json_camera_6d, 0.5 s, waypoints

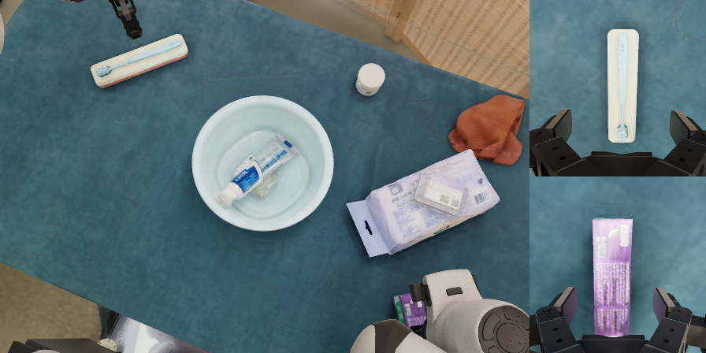R 269 260 906, 1 26 97, 99 -15 3, 66. L -247 -292 979, 0 28 96, 39 88 -25, 85. Camera 1030, 0 -28 -96
{"right": {"position": [0.269, 0.260, 0.906], "rotation": [-0.154, -0.953, 0.260, 0.988, -0.152, 0.028], "gripper": 0.066}, "left": {"position": [-0.247, -0.292, 0.979], "rotation": [0.920, -0.376, 0.113, 0.393, 0.884, -0.253], "gripper": 0.085}}

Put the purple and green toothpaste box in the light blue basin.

{"right": {"position": [0.269, 0.270, 0.947], "rotation": [-0.153, -0.954, 0.256, 0.988, -0.152, 0.024], "gripper": 0.066}, "left": {"position": [-0.247, -0.292, 0.979], "rotation": [0.921, -0.373, 0.112, 0.389, 0.884, -0.259], "gripper": 0.085}}
